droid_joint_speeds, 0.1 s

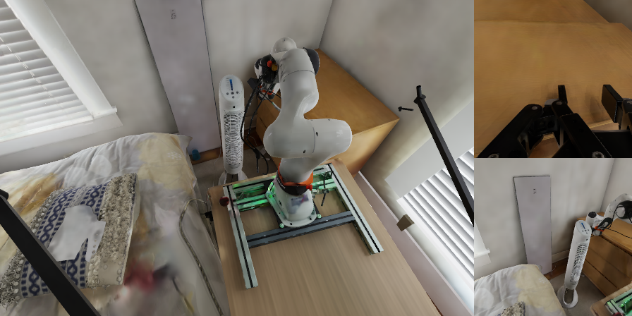R joints -9 70 -8 -72 -50 168 111, 788 -202 35, 43 -37 -82, 89 33 32, 43. Camera -357 301 958, 56 -14 -81, -24 -97 0

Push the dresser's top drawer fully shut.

[-0.02, 0.01, 0.02, 0.02, -0.03, -0.01, 0.01, 0.52]
